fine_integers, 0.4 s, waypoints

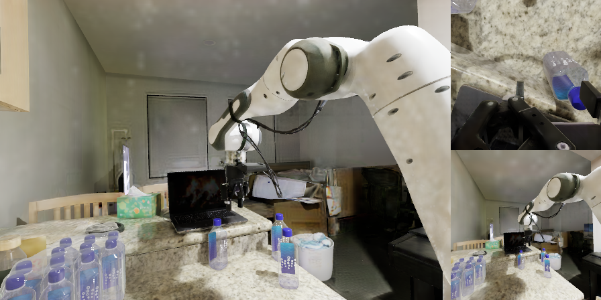R 630 -209 221, 3 3 -100, -4 100 3, 64. Camera 41 409 439, 71 -70 1, -70 -71 -3
63028,-20863,22118,-553,31055,482,6390

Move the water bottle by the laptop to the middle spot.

65883,-16832,21394,-282,31452,108,6356
